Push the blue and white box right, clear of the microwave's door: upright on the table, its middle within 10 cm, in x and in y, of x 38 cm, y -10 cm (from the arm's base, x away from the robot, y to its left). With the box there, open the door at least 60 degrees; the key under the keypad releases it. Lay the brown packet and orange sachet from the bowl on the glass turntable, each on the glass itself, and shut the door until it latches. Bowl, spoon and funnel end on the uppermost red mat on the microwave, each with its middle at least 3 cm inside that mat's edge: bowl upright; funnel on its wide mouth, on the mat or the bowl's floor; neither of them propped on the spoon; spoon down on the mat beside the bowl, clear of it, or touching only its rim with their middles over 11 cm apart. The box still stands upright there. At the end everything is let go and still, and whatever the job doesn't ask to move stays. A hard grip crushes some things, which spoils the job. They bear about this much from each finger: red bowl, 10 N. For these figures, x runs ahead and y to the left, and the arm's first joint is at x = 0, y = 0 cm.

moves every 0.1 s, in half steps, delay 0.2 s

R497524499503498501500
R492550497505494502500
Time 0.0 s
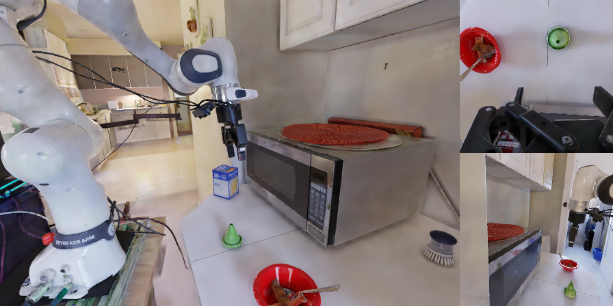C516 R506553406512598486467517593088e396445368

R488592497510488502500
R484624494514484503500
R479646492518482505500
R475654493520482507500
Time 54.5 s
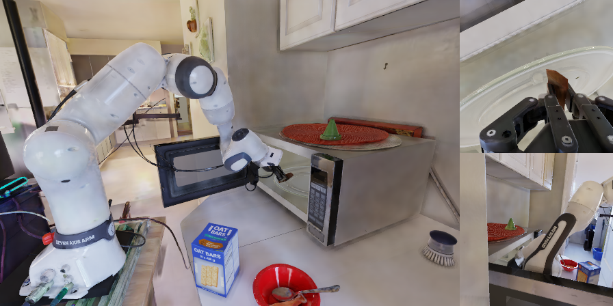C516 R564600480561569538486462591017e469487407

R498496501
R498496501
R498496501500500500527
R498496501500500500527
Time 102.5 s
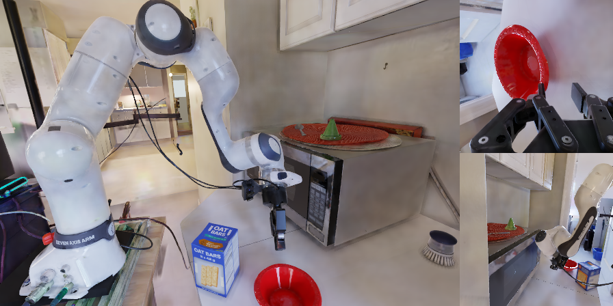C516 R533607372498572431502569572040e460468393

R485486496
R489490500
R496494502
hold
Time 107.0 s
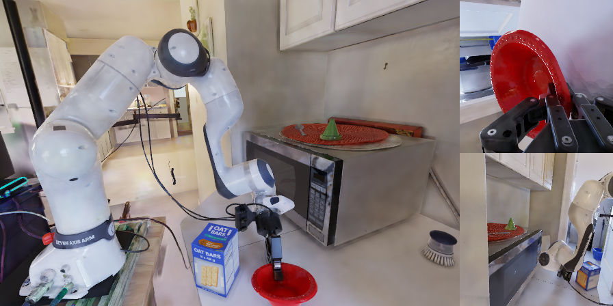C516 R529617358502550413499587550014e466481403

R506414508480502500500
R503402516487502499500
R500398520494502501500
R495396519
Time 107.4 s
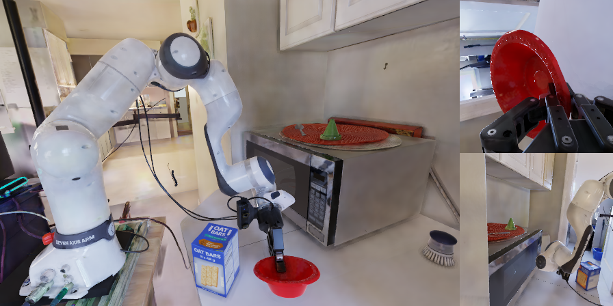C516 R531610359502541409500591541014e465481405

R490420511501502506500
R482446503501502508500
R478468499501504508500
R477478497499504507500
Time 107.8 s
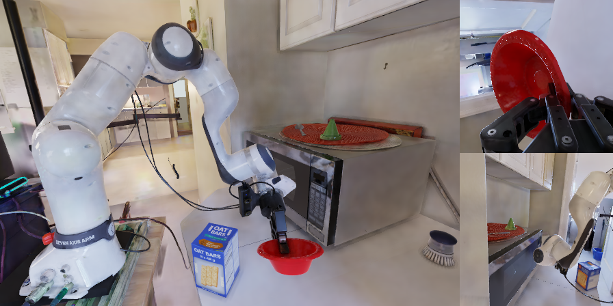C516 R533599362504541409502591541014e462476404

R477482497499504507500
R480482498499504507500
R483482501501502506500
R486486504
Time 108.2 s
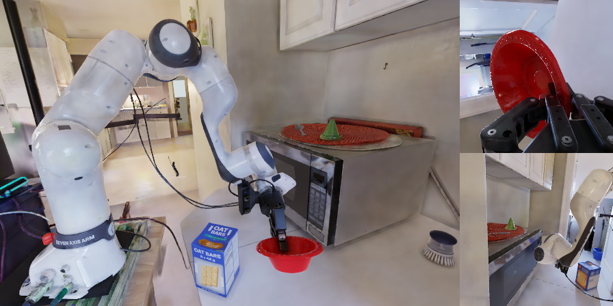C516 R532599361503540408501592540014e460475404

R491490504
R494496502
hold
hold
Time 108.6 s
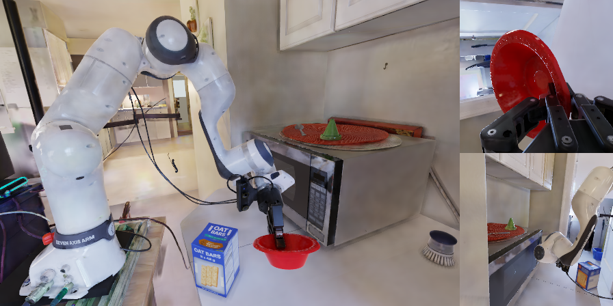C516 R530596362501541409499591541014e459473403

R502504499
R504504498
R504504498
R504504498
R504504500
R503504501
R503504501
R503504501
R499480522500490500500
R493454544500482500500
R485418576500468500500
R476386595499456498500
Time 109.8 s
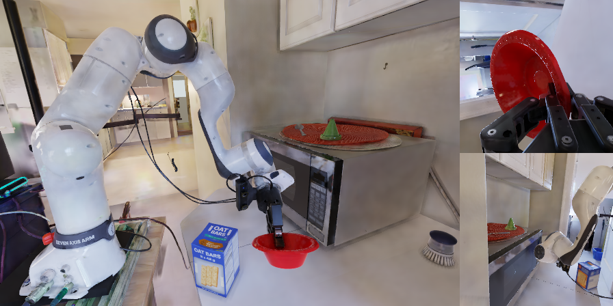C516 R530596363503541409499591541014e456471403

R467364606499450498500
R461356606500448500500
R461354602500448500500
R463356596500446500500
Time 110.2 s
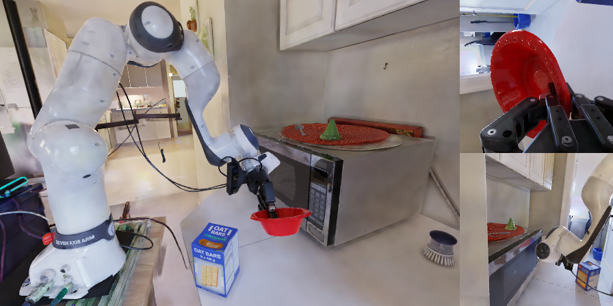C516 R528581380522540411490592539014e446462401

R464358594500446500500
R466362593500446500500
R469362596499446498500
R472362597499446498500
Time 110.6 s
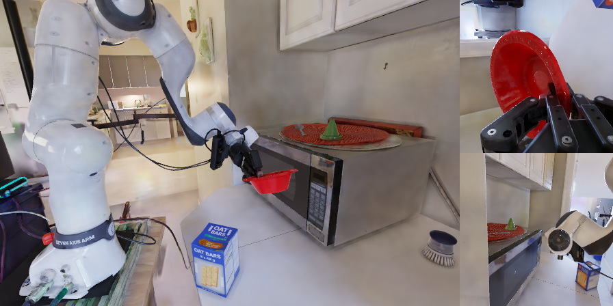C516 R523562396543541419480591536014e432452391

R486364600499446498500
R497368604499444498500
R522376606498444496500
R542388608501444497500
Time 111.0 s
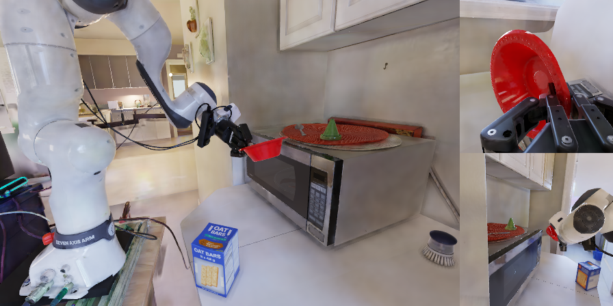C516 R520544413561542433471591530014e421446380

R571408609501446497500
R595420609500448500500
R619440604500452500500
R637456596499458498500
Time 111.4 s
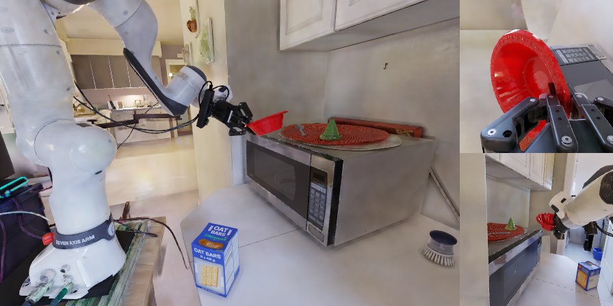C516 R527530429577543452464590523014e417444374

R653474587497462499500
R661490585497466499500
R665500586496468500500
R668504587495470498500
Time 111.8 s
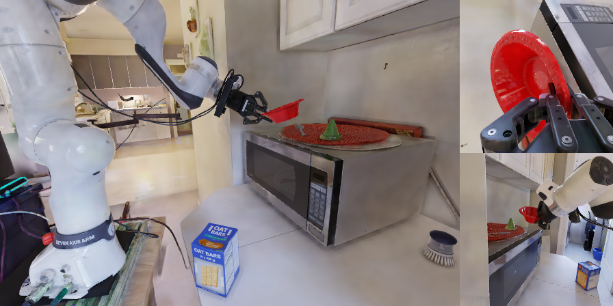C516 R545524440584545469459589517014e422446377

R668504587495470498500
R669504589497470497500
R670504590497468497500
R671504590497468497500
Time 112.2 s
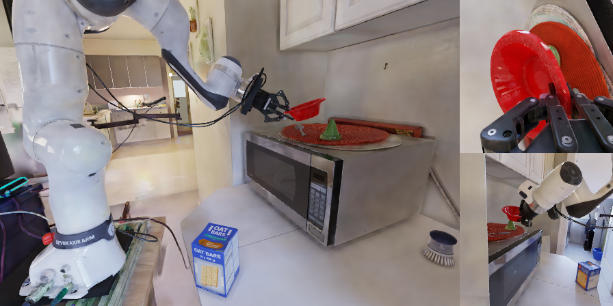C516 R567525450587546480455589511014e432450387

R661516585497470503500
R652530580499474509500e621590553
R619552569501480517500e610586538
R590568557502486525500
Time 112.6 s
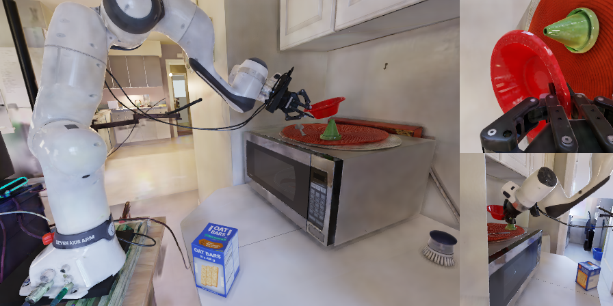C516 R588525459587548492452588504014e445458395

R560570544503490527500
R540562537503492527500
R525546528503494527500
R518536521502496525500
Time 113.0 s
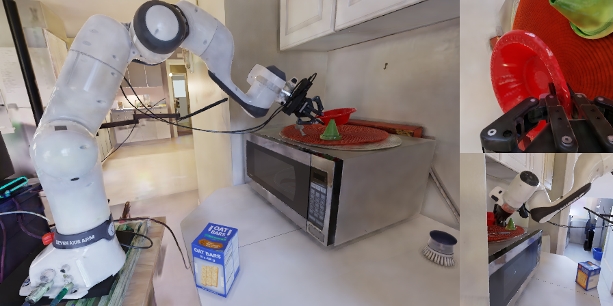C516 R597535464580559496441580503014e456467398

R513522514501498517500
R511514510500498511500
R508510509
R508508508
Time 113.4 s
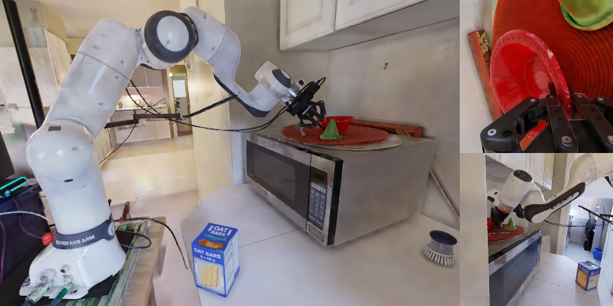C516 R599539465574567498433574503014e460470397

R508508508
R507508506
R507508506
R506506504
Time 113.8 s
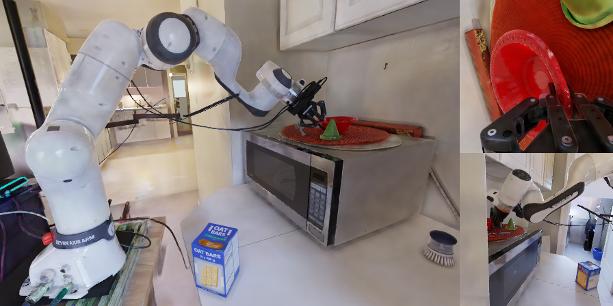C516 R599539466573568498432573502014e461471397

R503502503
hold
hold
hold
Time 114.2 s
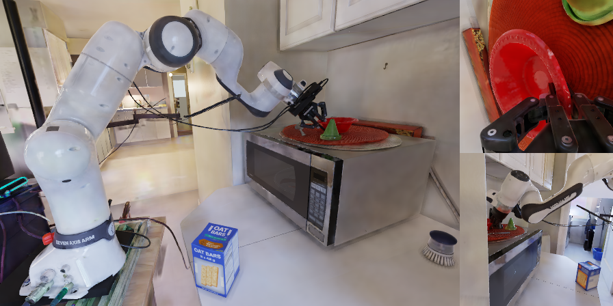C516 R600540466573568498432573502014e462472397

hold
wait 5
R497500497500500500519
R497500497500500500519
R497500497500500500516
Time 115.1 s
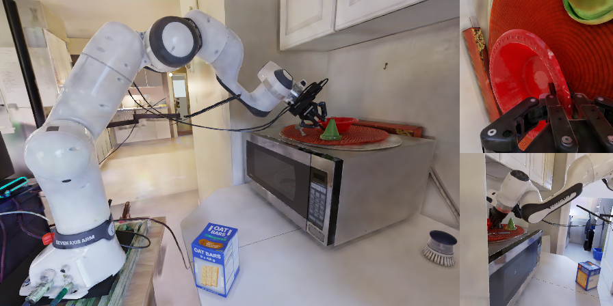C516 R600540466573568498432573502018e462472398

R497500497500500500507
hold
hold
hold
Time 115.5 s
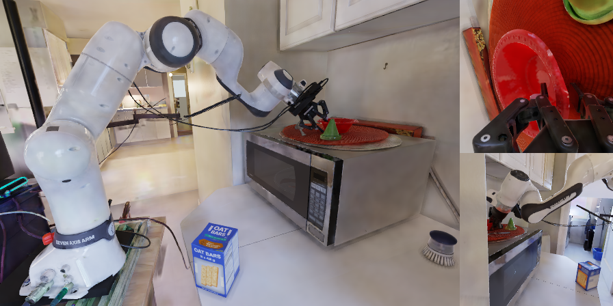C516 R600540466573568498432573502034e462472397

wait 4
R486488497
R474476500
R463464501
R454454505
R447450503
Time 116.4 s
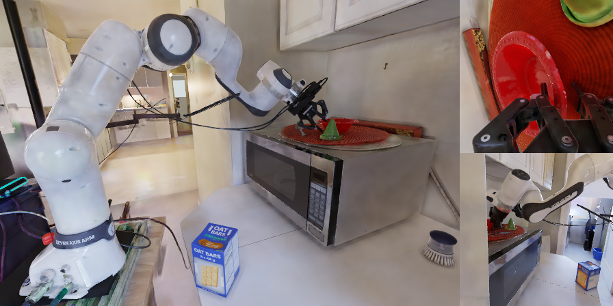C516 R597537466573568498432573502034e459469396

R444450500
R430446500500504500528
R419442500500504500528
R402436501500504500525
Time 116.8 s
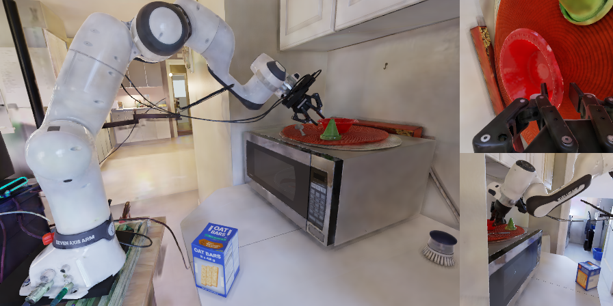C516 R591531467573568499432573501037e454464395

R392432501500504500516
R401438497500504500507
R413446494
R444466491
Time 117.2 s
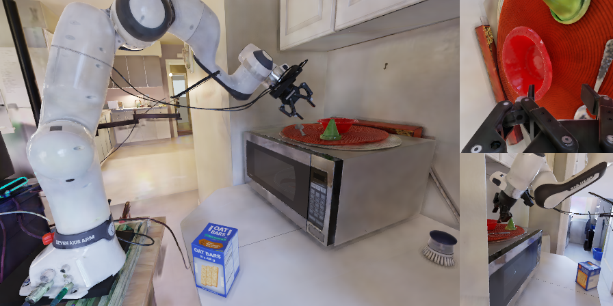C516 R578522468573569498431573501062e446457391

R469484494
R489494496
hold
R502498504
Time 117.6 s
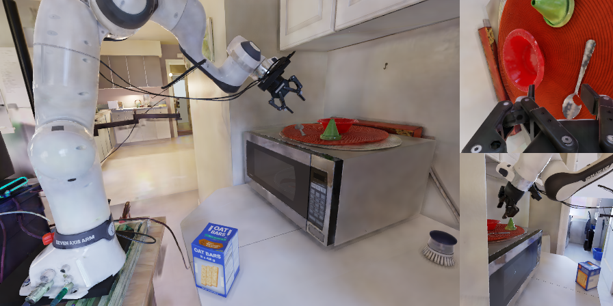C516 R570518467573569498431573500062e439453388

R504494505
R504494505
R504494505
R504494505
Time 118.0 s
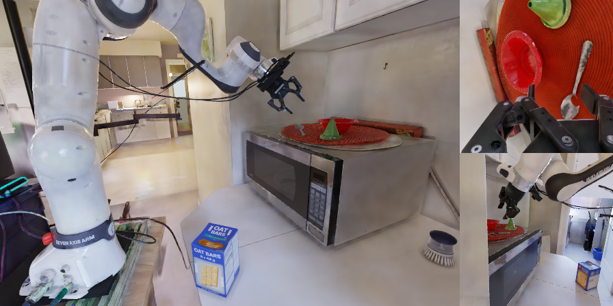C516 R570518467572569498431572502062e439453388

R504494505
R504494505
R505496502
R505498502
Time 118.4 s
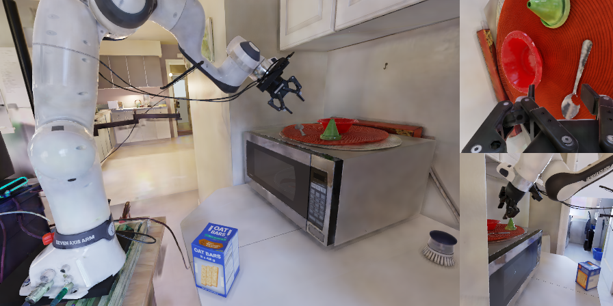C516 R570518467572569497431572503062e439453388

R505500502
R504502500
R503502501
R503504501
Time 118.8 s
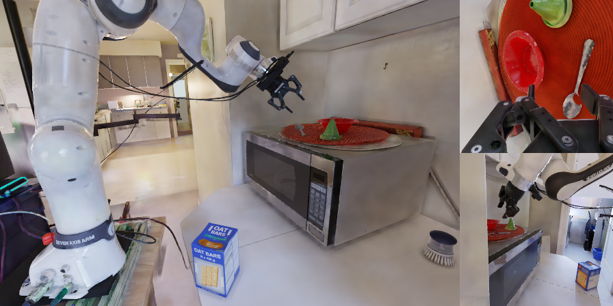C516 R570517467573568497432573502062e439453388

R503504501
R503504501
hold
hold
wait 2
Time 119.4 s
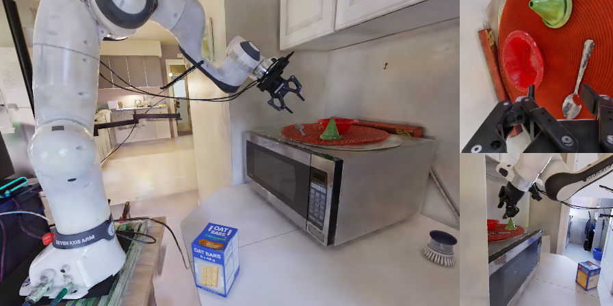C516 R571518467573568497432573502062e439453388

hold
hold
hold
hold
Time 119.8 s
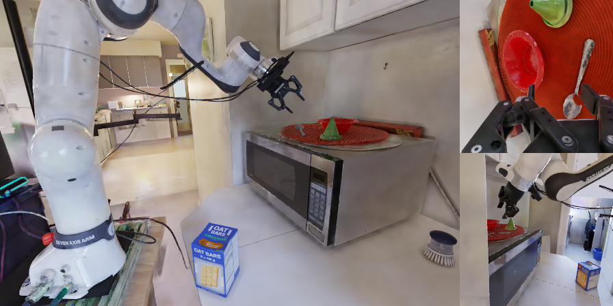C516 R571517467573568497432573502062e439453388

hold
hold
hold
hold
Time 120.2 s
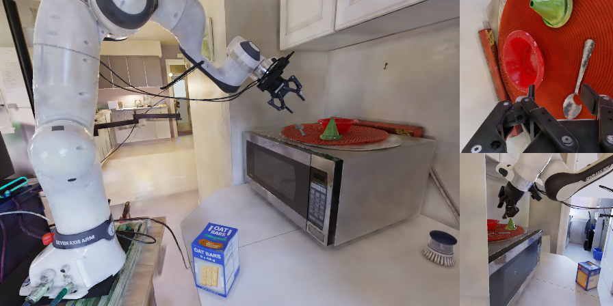C516 R571517467573568497432573502062e439453388

hold
hold
hold
hold
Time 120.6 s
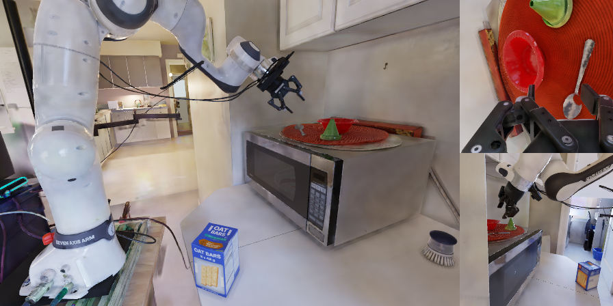C516 R571517467573568497432573502062e439453388

done
